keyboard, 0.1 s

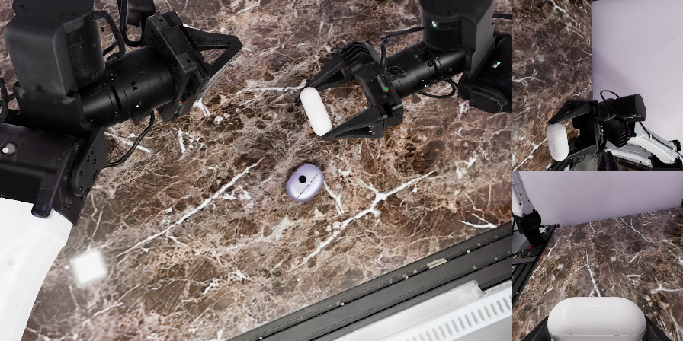R 85 591 195, -90 23 -36, -33 15 93, 68. L -27 467 225, 76 39 52, 34 -92 18, 0. Camera 757, 0 98 19, 100 0 0

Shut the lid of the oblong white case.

R> f3 s3 i1 e1 l4 x41 L> d1 f2 s1
